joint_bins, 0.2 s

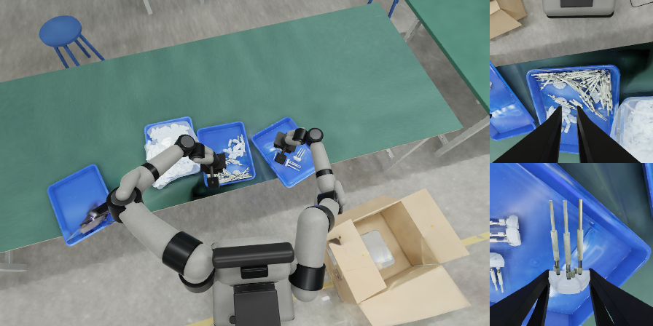R joints -23 25 -9 -79 -62 -61 -74, 528 -181 81, 14 19 -97, 40 89 23, 39. L joints -77 47 -82 -94 -29 -48 -48, 381 106 204, -5 -19 -98, -2 98 -19, 15. Camera -49 16 1284, 39 -2 -92, -7 -100 -1

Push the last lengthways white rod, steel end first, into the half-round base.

124 120 136 148 105 121 141 0 128 128 128 128 128 128 128 47
